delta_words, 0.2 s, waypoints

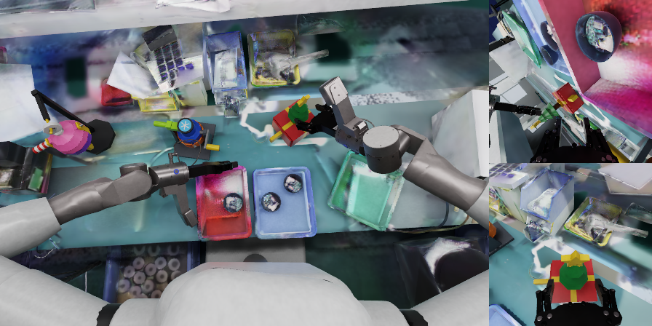R 159 701 336, -44 65 62, 82 0 58, 70. L -70 741 202, 79 53 30, -60 75 28, 35. Camera 855, -3 96 27, 100 4 0

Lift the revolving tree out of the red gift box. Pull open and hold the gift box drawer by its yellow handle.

R right 0 L right 14 up 2 away 6 tipaway 4 cw 3 tipleft 2 close 1
